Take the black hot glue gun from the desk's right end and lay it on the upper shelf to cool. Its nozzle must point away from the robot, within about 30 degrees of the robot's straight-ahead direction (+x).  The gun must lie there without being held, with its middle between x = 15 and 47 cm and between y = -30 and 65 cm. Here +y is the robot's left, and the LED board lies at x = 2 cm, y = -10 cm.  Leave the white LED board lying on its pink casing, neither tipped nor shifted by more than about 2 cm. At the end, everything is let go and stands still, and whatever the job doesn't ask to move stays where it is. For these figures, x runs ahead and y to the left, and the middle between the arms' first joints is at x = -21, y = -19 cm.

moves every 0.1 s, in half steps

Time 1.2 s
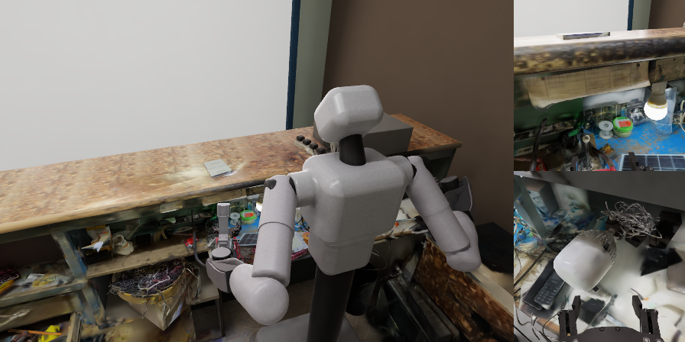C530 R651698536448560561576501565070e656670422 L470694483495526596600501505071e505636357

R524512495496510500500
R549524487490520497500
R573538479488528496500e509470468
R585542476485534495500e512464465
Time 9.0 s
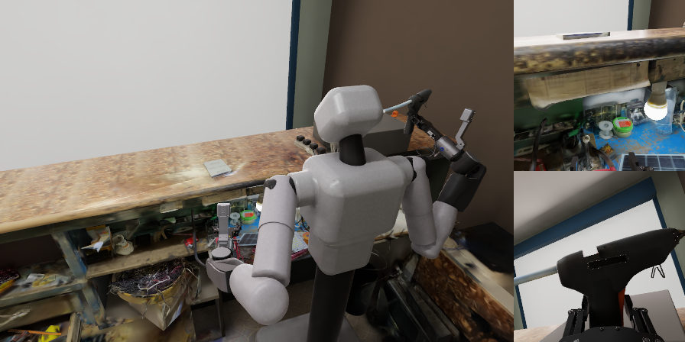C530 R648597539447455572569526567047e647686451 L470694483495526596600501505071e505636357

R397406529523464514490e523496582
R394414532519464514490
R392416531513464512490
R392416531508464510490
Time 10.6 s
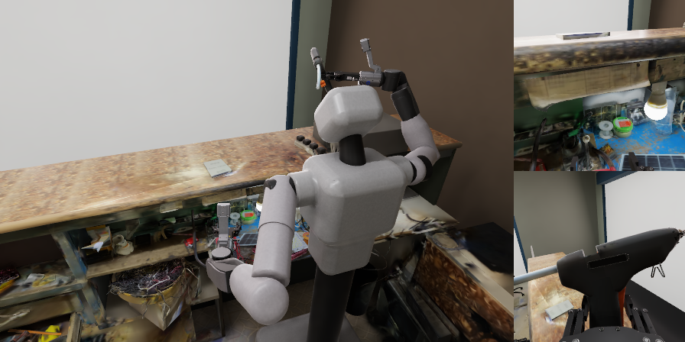C530 R561570564402502519519505598047e661631517 L470694483495526596600501505071e505636357

R414538512507492458490
R413546510505492459490
R415566509501492456490
R416576506500492457490e455428521
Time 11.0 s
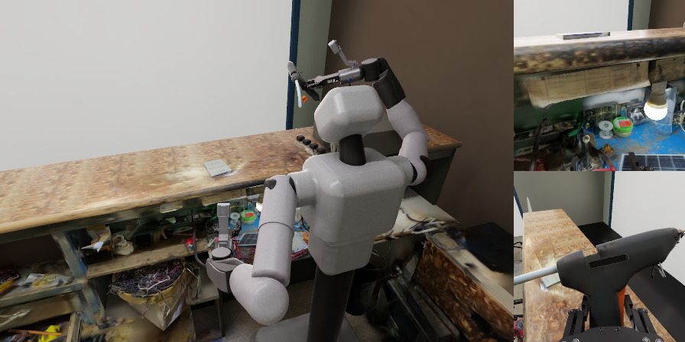C530 R544584566406533513513499599047e651618524 L470694483495526596600501505071e505636357

R420590505500492457490e453434517
R428600508500492457490
R429608505498490458490
R431612505496490458490
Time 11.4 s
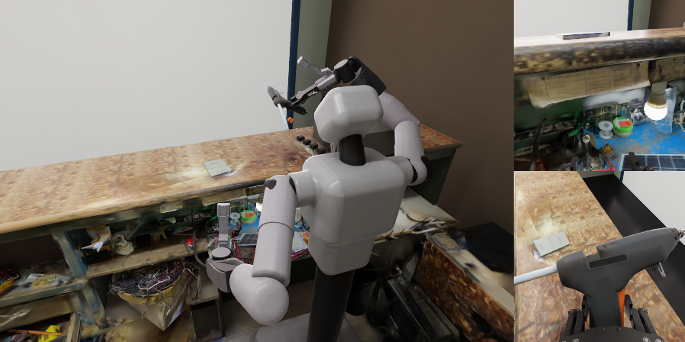C530 R531603568418557507507497600047e642608527 L470694483495526596600501505071e505636357

R436616502496490458490
R440620501497490460490
R444620501496488465490
R449620502497488467490
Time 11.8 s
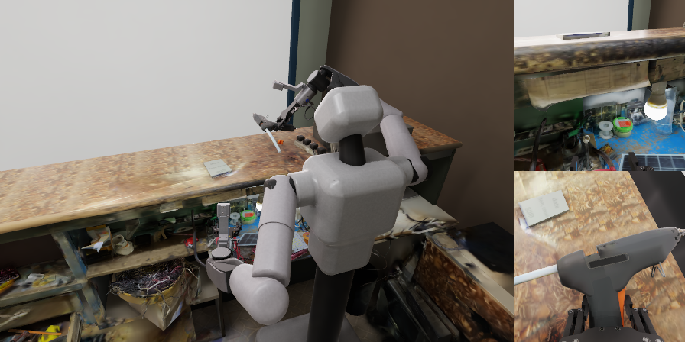C530 R518631568439579498497501600047e624603529 L470694483495526596600501505071e505636357

R460604503498492473490
R470588500498494479490
R481572501498496486490e460500497
R487560501500498489490e475502497
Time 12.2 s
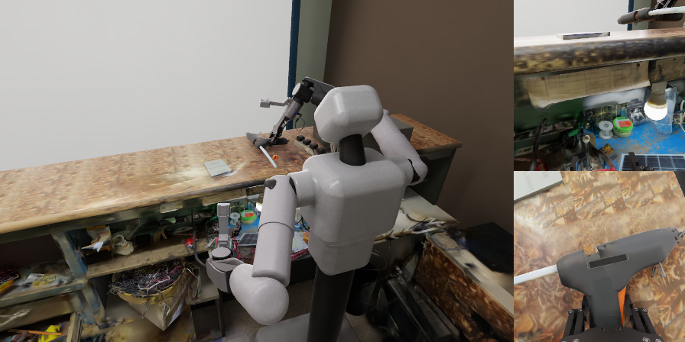C530 R513648568450586494493503600047e612603529 L470694483495526596600501505071e505636357

R498540505
R499530503
R500522500
R501514502
